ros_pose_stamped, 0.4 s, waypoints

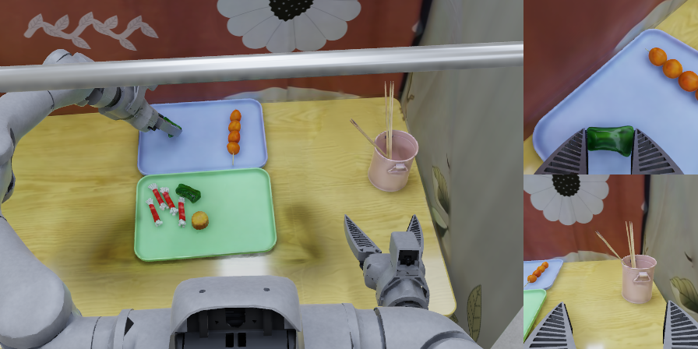R 356 -265 158, 93 -2 -37, -3 -100 -1, 119. L 709 175 46, 37 -36 -86, -70 -71 0, 55. Camera -236 -16 1149, 58 -2 -81, -4 -100 0
right_pose: {position: {x: 0.3562, y: -0.2653, z: 0.1582}, orientation: {x: 0.827, y: -0.015, z: 0.562, w: 0.002}}
right_gripper: {position: 0.1192}
left_pose: {position: {x: 0.7093, y: 0.1748, z: 0.0456}, orientation: {x: 0.891, y: -0.366, z: 0.249, w: 0.100}}
left_gripper: {position: 0.0551}

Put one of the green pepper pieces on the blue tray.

right_gripper: {position: 0.1191}
left_pose: {position: {x: 0.7104, y: 0.1744, z: 0.0350}, orientation: {x: 0.891, y: -0.365, z: 0.250, w: 0.100}}
left_gripper: {position: 0.0498}
